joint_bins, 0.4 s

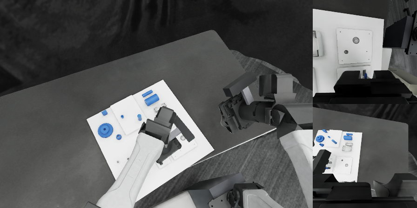R joints -23 67 65 -59 -18 -29, 239 -316 173, 54 11 -83, 18 -98 -1, 59. L joints -49 122 98 -62 17 33, 238 -59 44, -17 -24 -96, -97 -12 20, 7. Camera 147 0 762, 38 -18 -91, -43 -90 0

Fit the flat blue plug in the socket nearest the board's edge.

128 128 128 128 128 128 205 128 129 124 133 128 128 0
